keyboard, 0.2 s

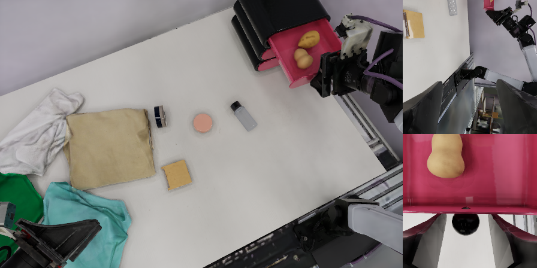R 309 596 352, -27 67 69, 94 1 35, 54. L -208 537 -1, 57 25 79, 27 -96 11, 63. Camera 751, 0 95 32, 100 0 0

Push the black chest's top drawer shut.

R> a12 f1 w33
